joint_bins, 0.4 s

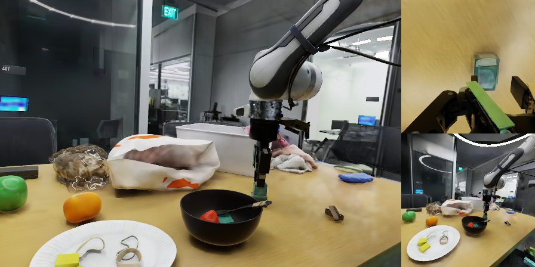R joints -3 -16 -19 -147 -8 133 -51, 391 -159 71, -1 1 -100, -57 82 2, 42. Camera 97 478 279, 62 -77 -13, -77 -63 6

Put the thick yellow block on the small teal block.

134 118 144 130 132 116 138 127
